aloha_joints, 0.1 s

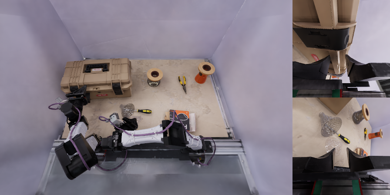R joints 91 129 105 -71 67 52, 137 95 110, 91 -3 -41, 26 -72 64, 40. L joints 33 58 11 42 23 -87, 313 385 180, 98 16 -10, 10 0 100, 51. Camera -110 11 854, 48 -1 -88, 0 -100 1
[0.573, 1.011, 0.188, 0.731, 0.407, -1.523, 0.58, 1.590, 2.258, 1.830, -1.240, 1.171, 0.905, 0.46]

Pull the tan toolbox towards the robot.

[0.570, 1.013, 0.188, 0.696, 0.410, -1.515, 0.60, 1.590, 2.258, 1.830, -1.240, 1.171, 0.905, 0.46]
